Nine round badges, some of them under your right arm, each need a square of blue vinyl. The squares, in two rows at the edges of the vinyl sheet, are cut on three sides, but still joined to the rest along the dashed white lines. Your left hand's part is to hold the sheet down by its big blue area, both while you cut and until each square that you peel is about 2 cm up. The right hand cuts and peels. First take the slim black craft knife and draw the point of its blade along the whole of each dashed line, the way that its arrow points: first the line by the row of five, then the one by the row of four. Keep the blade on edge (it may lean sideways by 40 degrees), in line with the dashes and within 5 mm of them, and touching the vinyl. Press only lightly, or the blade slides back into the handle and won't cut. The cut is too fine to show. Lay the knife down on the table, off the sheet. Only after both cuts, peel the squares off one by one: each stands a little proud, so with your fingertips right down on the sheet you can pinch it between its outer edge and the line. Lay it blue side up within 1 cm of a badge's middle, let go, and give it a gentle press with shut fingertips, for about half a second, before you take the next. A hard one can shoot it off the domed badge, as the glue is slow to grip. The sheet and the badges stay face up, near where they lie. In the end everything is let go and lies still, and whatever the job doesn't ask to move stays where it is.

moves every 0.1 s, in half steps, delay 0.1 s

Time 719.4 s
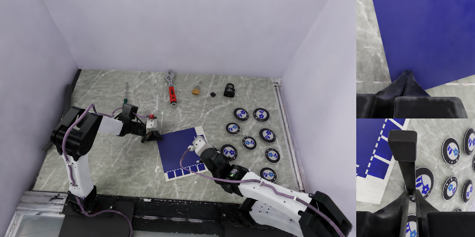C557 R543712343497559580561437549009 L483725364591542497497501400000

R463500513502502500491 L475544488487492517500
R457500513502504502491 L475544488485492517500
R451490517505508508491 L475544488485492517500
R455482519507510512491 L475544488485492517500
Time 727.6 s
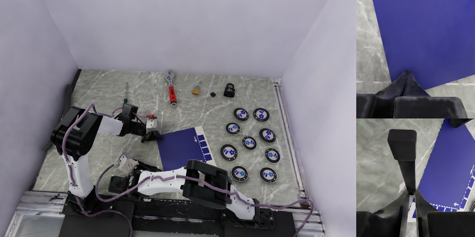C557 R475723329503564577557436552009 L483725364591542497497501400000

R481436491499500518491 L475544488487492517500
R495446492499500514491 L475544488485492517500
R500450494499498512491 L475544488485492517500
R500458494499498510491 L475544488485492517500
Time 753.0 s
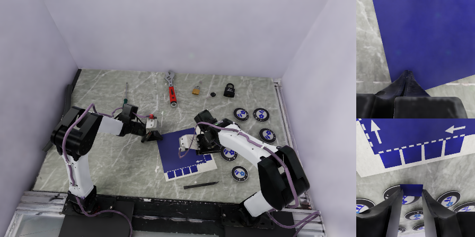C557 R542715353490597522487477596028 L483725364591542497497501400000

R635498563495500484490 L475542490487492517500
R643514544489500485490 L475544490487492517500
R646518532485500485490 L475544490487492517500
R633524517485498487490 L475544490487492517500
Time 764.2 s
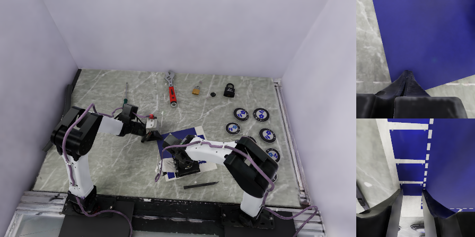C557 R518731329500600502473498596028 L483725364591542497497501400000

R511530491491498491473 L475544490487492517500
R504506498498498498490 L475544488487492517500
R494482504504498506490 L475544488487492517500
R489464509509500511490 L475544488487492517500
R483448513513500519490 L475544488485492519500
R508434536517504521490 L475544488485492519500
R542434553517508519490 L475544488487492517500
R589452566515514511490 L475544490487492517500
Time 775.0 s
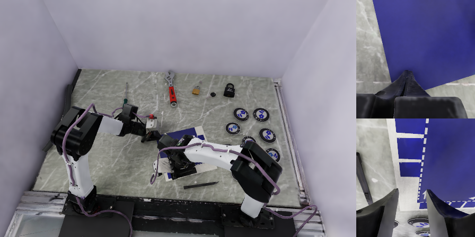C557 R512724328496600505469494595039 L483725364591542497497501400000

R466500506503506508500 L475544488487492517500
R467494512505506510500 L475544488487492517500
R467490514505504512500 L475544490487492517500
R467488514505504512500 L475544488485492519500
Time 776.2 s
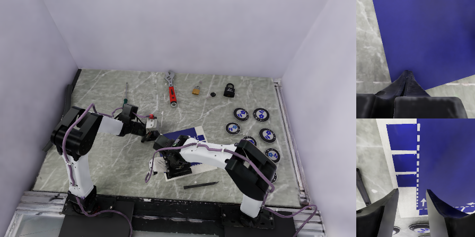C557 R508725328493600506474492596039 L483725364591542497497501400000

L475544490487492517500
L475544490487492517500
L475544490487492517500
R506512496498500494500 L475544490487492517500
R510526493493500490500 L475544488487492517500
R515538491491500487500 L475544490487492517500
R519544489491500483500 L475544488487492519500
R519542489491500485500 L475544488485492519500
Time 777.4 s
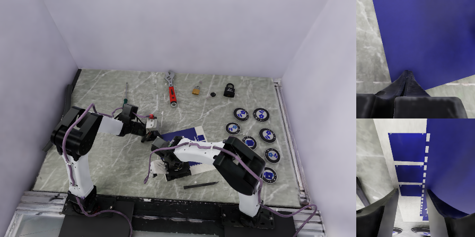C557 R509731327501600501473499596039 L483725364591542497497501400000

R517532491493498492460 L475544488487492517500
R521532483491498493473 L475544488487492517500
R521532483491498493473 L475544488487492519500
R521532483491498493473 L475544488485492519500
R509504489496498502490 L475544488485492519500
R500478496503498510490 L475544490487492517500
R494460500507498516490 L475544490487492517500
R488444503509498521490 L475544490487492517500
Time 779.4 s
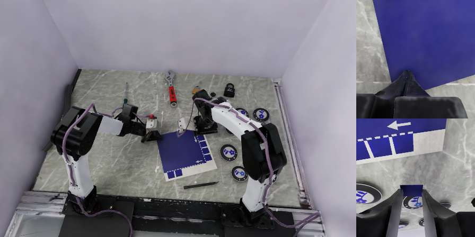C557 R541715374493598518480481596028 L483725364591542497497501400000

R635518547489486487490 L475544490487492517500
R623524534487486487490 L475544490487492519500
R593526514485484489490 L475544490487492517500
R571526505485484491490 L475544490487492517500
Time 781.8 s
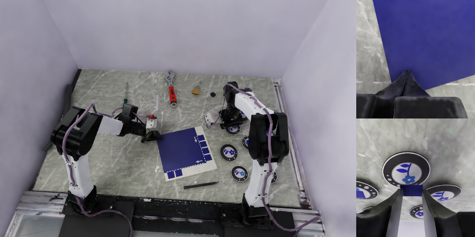C557 R567722382500600508473492596028 L483725364591542497497501400000

R499540484486500499490 L475544490487492517500
R499532486488500501490 L475542490487492517500
R499522488492500501490 L475544490487492517500
R497512492 L475544490487492517500
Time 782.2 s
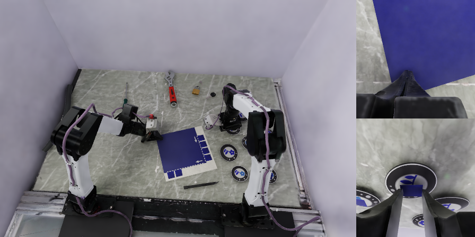C557 R567727380500600502472498596028 L483725364591542497497501400000

R498506494 L475544490487492517500
R498506494 L475544490487492517500
R498506494 L475544490487492517500
R498506494 L475544490487492519500
R498506494 L475544490487492519500
R498504494 L475544490487492517500
R498504494 L475544490487492517500
R498502496498500500514 L475544490487492517500
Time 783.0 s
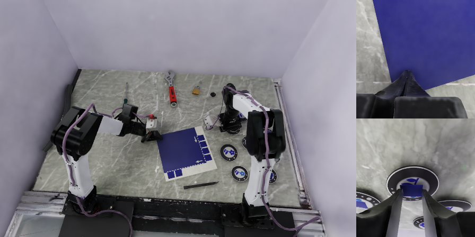C557 R567728380500600502472499596028 L483725364591542497497501400000

R498500498498500500510 L475542490487492517500
R498500498500500500509 L475544490487492517500
L475544490487492517500
L475544490487492517500
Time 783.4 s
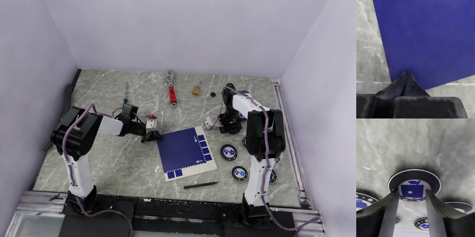C557 R567728379500600501472499596037 L483725364591542497497501400000

L475544490487492517500
R497464510510500501500 L475544490487492517500
R497432518520500503500 L475544490487492519500
R497430518522500503500 L475544490487492517500
R497428518522500503500 L475542490487492517500
R497444514516500503500 L475544490487492517500
R497464510510500501500 L475544490487492517500
R498500502500500500462 L475544490487492517500
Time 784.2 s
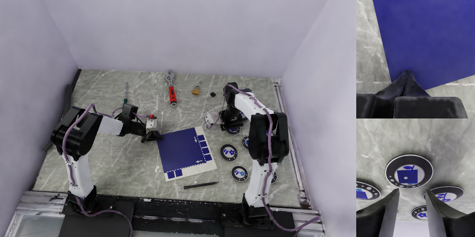C557 R567722381500600507473493596037 L483725364591542497497501400000

R498524496494500500462 L475544490487492517500
R500530496492500501477 L475544490487492517500
R500534494490500501500 L475544490487492517500
R498526496492500501500 L475544490487492519500
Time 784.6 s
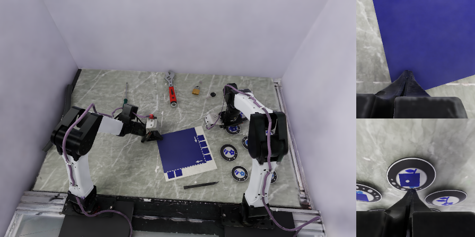C557 R567725380500600503472497596000 L483725364591542497497501400000

R498516500 L475544490487492519500
R498510502 L475544490487492517500
R498508502498500500500 L475544490487492517500
R498510500 L475542490487492517500
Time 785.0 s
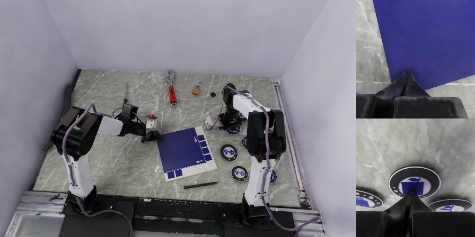C557 R567727379500600501472499596000 L483725364591542497497501400000

R498512500 L475544490487492517500
R498510502 L475544490487492517500
R498510502 L475542490487492517500
R498510502 L475544490487492519500
R498508502 L475544490487492517500
R498508502 L475544490487492517500
R498508502 L475544490487492517500
R498508502 L475544490487492517500
R498508502 L475544490487492517500
R499478510506500502500 L475544490487492517500
R497450516516500503500 L475544490487492519500
R497438520518500503500 L475544490487492517500
R495428522522500503500 L475542490487492517500
R464418494524502504500 L475542490487492517500
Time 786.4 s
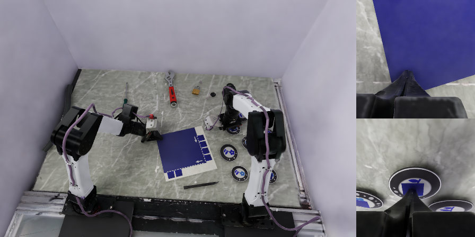C557 R567727379500600501472499596000 L483725364591542497497501400000

R434410466524506506500 L475544490487492517500
R399418433523508509500 L475544490487492517500
R378428418519508511500 L475544490487492517500
R374448410517512511540 L475544490487492517500
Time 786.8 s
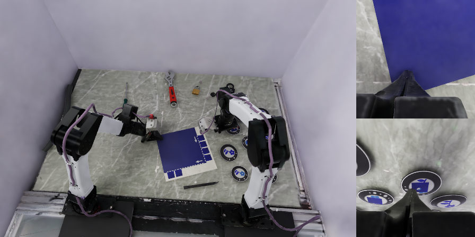C557 R554719370499600507471493595000 L483725364591542497497501400000

R378462408513514513540 L475542490487492517500
R380472408511514513533 L475544490487492519500
R378474410511514515500 L475544490487492517500
R376480412509512515500 L475542490487492517500
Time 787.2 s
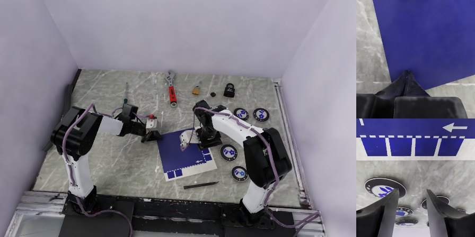C557 R535719353498600507469493595039 L483725364591542497497501400000

R376484410507512516500 L475544490487492517500
R376492410505512516500 L475544490487492517500
R376500408503512514500 L475544490487492517500
R388512419501514510500 L475544490487492517500
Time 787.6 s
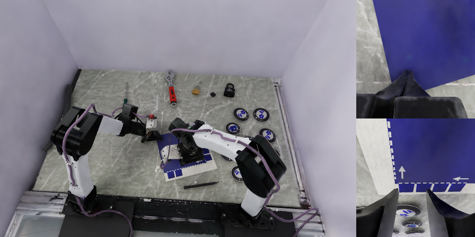C557 R516720337495600507467492594039 L483725364591542497497501400000

R401524428496514506500 L475544490487492519500
R421526455496516504500 L475544490487492519500
R430514477500516506500 L475544490487492517500
R442500496503514510500 L475544490487492517500
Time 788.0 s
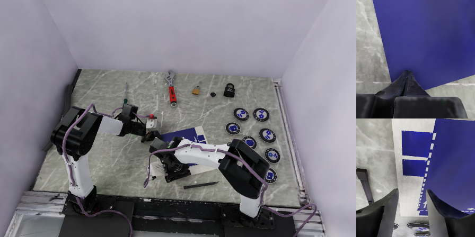C557 R507727325500600502467498594039 L483725364591542497497501400000

R450494501505510512500 L475544490487492517500
R462486507505508512500 L475544490487492517500
R466482508505506512500 L475544490487492519500
R467478512505504512500 L475544490487492517500
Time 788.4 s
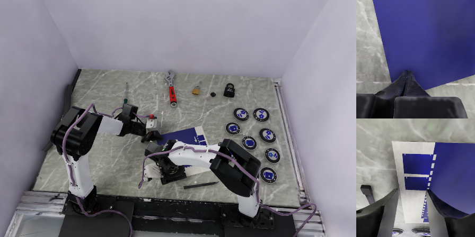C557 R504730324501600502471499596039 L483725364591542497497501400000

R469478512505504512500 L475544490487492517500
R469478512505504512500 L475544490487492517500
R473478512505504512500 L475544490487492519500
R475480510505502512500 L475544490487492519500
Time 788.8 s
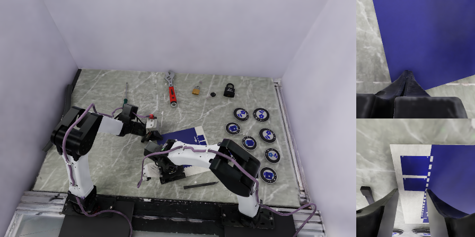C557 R503729324500600502472498596039 L483725364591542497497501400000

R482486505503502508500 L475544490487492517500
R490488503502500506500 L475544490487492517500
R492490503 L475542490487492517500
R496492502 L475544490487492519500
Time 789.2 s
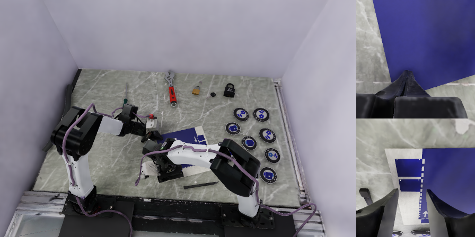C557 R501728325497600503473496596039 L483725364591542497497501400000

R496492502 L475544490487492517500
R498492502 L475542490487492517500
R498492502 L475544490487492517500
R498492500 L475544490487492517500
R500496500 L475544490487492517500
L475544490487492517500
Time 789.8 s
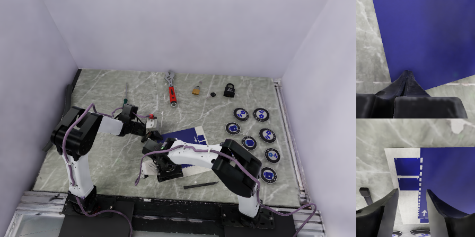C557 R500727325495600504473495596039 L483725364591542497497501400000

L475544490487492519500
L475544490487492517500
L475542490487492517500
L475544490487492517500
L475544490487492517500
L475544490487492517500
L475544490487492517500
L475544490487492519500
R506514498498500494500 L475544490487492519500
R510526495495500490500 L475544490487492517500
R514536493493500488500 L475544490487492517500
R517548491491500485500 L475542490487492517500
R521556489491500481500 L475544490487492519500
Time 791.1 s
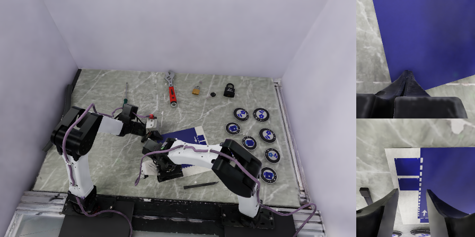C557 R500728325497600503473496596039 L483725364591542497497501400000

R523558488489500481500 L475544490487492519500
R519546491491500485500 L475544490487492517500
R518540493493500486500 L475544490487492517500
R517540491493500486460 L475544490487492517500
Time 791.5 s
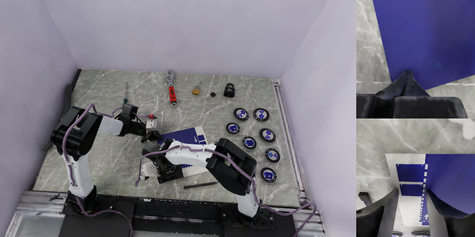C557 R501730325500600502473498596039 L483725364591542497497501400000

R517540491493500486460 L475544490487492519500
R519540489491502487473 L475544490487492517500
R519540489491502489473 L475542490487492517500
R519540489491500489473 L475542490487492517500
R508510495498500498490 L475544490487492519500
R496480500503500508490 L475544490487492517500
R490464503505500514490 L475544490487492517500
R486446507509500519490 L475542490487492517500
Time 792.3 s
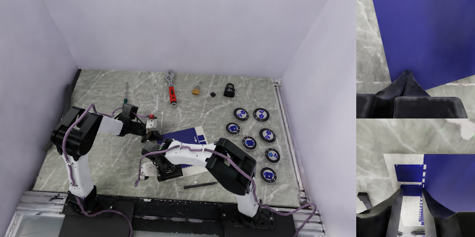C557 R501729325499600503473497596028 L483725364591542497497501400000

R506432530513500521490 L475544490487492519500
R534432552513500519490 L475544490487492519500
R575452573513500511490 L475544490487492517500
R610470591512502503490 L475544490487492517500
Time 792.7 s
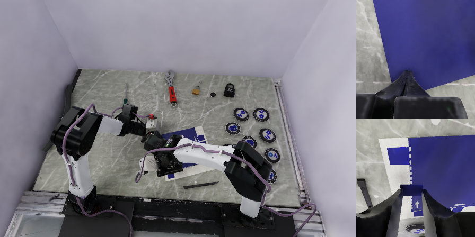C557 R501717331485598511475486596028 L483725364591542497497501400000

R632488587510498495490 L475544490487492519500
R636498579509494491490 L475544490487492519500
R639506567507490489490 L475544490487492517500
R642512557505488488490 L475544490487492517500
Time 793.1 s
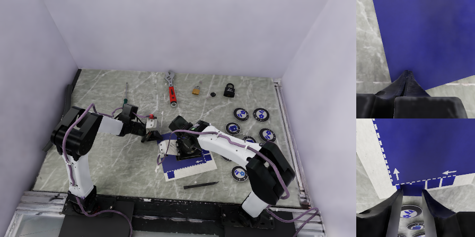C557 R522714345487598516479481596028 L483725364591542497497501400000

R647520542503488486490 L475544490487492519500
R648526532499488484490 L475544490487492519500
R633534515495488484490 L475544490487492517500
R619538504491488485490 L475544490487492517500
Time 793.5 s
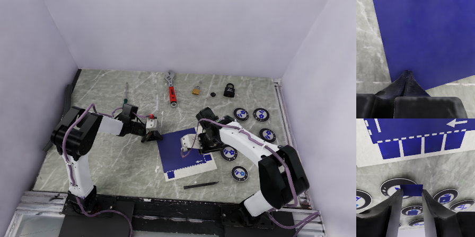C557 R545716351492598517479482596028 L483725364591542497497501400000

R586542492487486487490 L475542490487492517500
R563544488485488489490 L475544490487492519500
R537540487485488491490 L475544490487492519500
R525542484485492493490 L475544490487492517500
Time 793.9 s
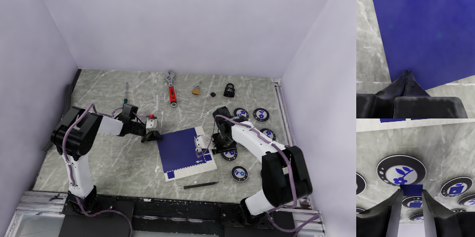C557 R555718351496599514476486596028 L483725364591542497497501400000

R519540483485494493490 L475544490487492517500
R517536481488496495490 L475544490487492519500
R515530483488498495490 L475544490487492519500
R515528485490500495490 L475544490487492517500
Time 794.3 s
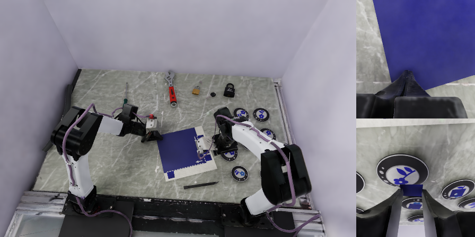C557 R556720351496599512473487595028 L483725364591542497497501400000

R513526485490500495490 L475542490487492517500
R513526485490500495490 L475544490487492519500
R513524485490500495490 L475544490487492519500
R509516489494500496490 L475542490487492517500
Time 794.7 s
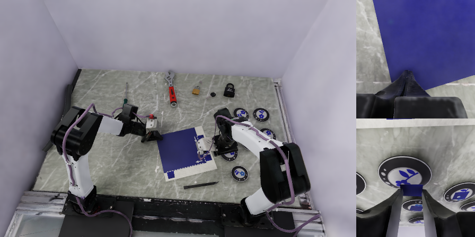C557 R557723350497600508473491596028 L483725364591542497497501400000

R506506496 L475542490487492517500
L475542490487492517500
L475544490487492519500
L475544490487492519500
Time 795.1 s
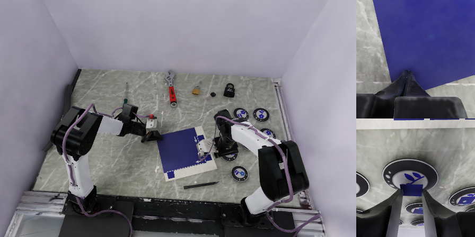C557 R557724349498600507472493596028 L483725364591542497497501400000

L475544490487492517500
L475544490487492517500
R502508498496500498490 L475542490487492517500
R504516496494502498490 L475542490487492519500
R504520494492502497490 L475544490487492519500
R504520494492502499490 L475544490487492519500
R502512496 L475544490487492517500
R500506498 L475542490487492517500
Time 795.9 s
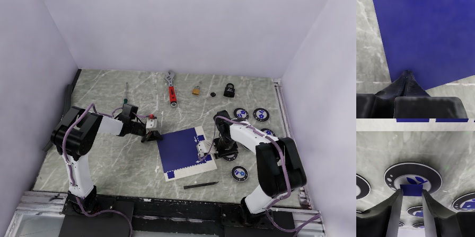C557 R558726348499600504473496596028 L483725364591542497497501400000

R500504498498500500514 L475542490487492517500
R500504498498500500510 L475544490487492519500
R500504498498500500509 L475544490487492519500
L475544490487492517500
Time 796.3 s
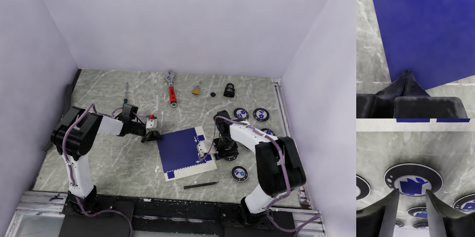C557 R558727348500600503473497596038 L483725364591542497497501400000

L475544490487492517500
L475544490487492519500
R497474510510500503500 L475544490487492519500
R493446518522500507500 L475544490487492519500
R493444520522500507500 L475542490487492517500
R493446518522500507500 L475544490487492517500
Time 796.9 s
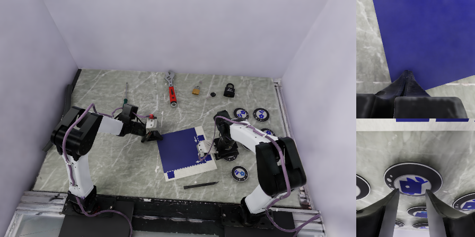C557 R558725349499600506473494596037 L483725364591542497497501400000

R495466512514500505500 L475544490487492519500
R496480506508500503500 L475544490487492519500
R500502498498500500462 L475544490487492517500
R501522492490500497462 L475544490487492517500
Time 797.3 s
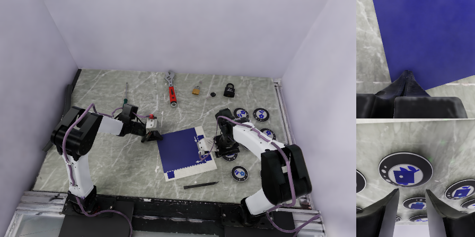C557 R558721350497599511473488596030 L483725364591542497497501400000

R501526490488500497477 L475544490487492519500
R501528488488500497500 L475544490487492519500
R501518492492500499500 L475544490487492519500
R500510496494500498500 L475544490487492519500
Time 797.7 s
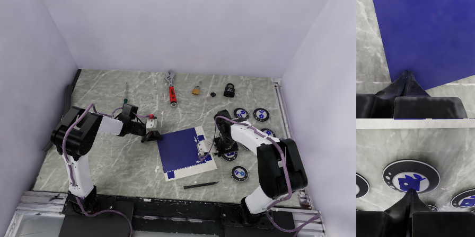C557 R558725349499600505473495596000 L483725364591542497497501400000

R500510496 L475544490487492517500
R500510496 L475544490487490517500
R498504498498500500500 L475542490487492517500
R498504498 L475544488487492519500
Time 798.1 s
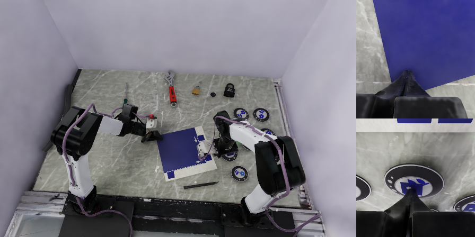C557 R558727348500600503473497596000 L483725364591542497497501400000

R500504498 L475544488485492519500
R498504498 L475544490487492519500
R498504498 L475542490487492517500
R500504498 L475544490487492519500
R500504498 L475544490487492519500
R500504498 L475544490487492519500
R500504498 L475542490487492517500
R500504498 L475544490487490517500
R500502498 L475544490487492519500
L475544490487492519500
R500502498 L475544488485492519500
L475542490487492517500
L475544490487492517500
L475542490487492519500
R496480506508500503500 L475544490487492519500
R493458515516500505500 L475544490487492519500
R493446518522500507500 L475542490487492517500
R491436523527500508500 L475544490487492519500
R452426527527500512500 L475544490487492519500
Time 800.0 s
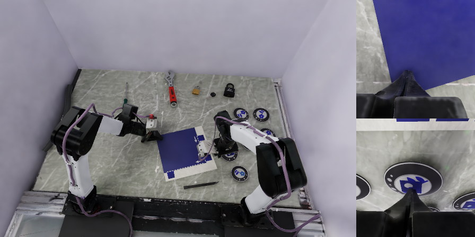C557 R558724349498600507473493596000 L483725364591542497497501400000

R414426526525500514500 L475542490487492517500
R367436515517500515500 L475544490487490517500
R332438509513502517500 L475544490487492519500
R325452492507508518540 L475544490487492519500
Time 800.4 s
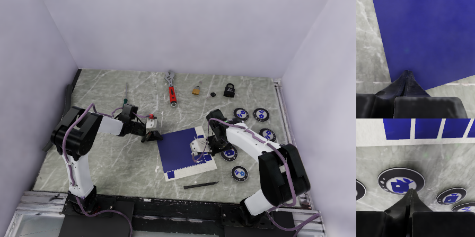C557 R546719351494599514469484594000 L483725364591542497497501400000

R332470471499512514540 L475544488485492519500
R342484446493514511533 L475544490487492519500
R343484436493516511500 L475544490487492519500
R349488424493516509500 L475544490487492517500
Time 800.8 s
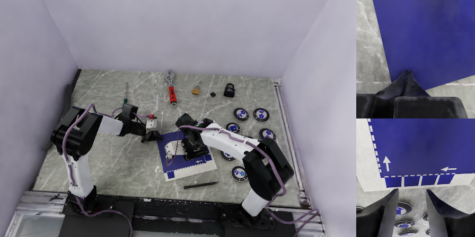C557 R520718345490599513466485593039 L483725364591542497497501400000

R354490414493516509500 L475544490487490519500
R376498412490516505500 L475542490487490517500
R396502415492516503500 L475544490487492519500
R425504433492516501500 L475544490485490519500
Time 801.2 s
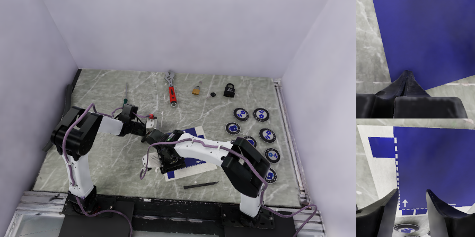C557 R499722332490599508466489594039 L483725364591542497497501400000

R446504447494516498500 L475544488485492519500
R466498470496514498500 L475544490487492519500
R475492484498510500500 L475542490487490519500
R480484493500508504500 L475544490487490519500
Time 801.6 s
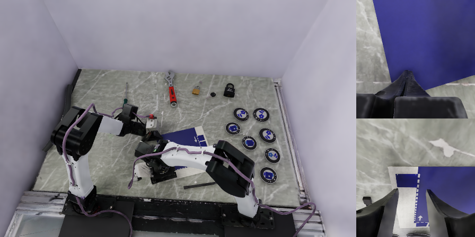C557 R493728324495600504470495595039 L483725364591542497497501400000

R480476495500506506500 L475544490487490519500
R478472497502504506500 L473544490487490519500
R478472497502504506500 L473544490487490519500
R478472499502502506500 L473544490485490519500
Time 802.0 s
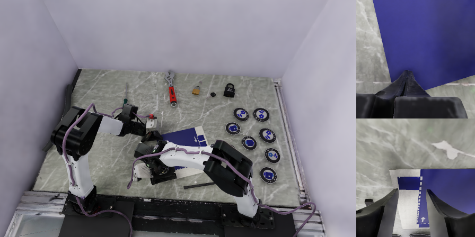C557 R494728323496600504472495596039 L483725364591542497497501400000

R478472499503504508500 L473544490485490519500
R480476499502502506500 L475544490487490519500
R488484497 L475544490487492519500
R494488498 L475544490487492519500
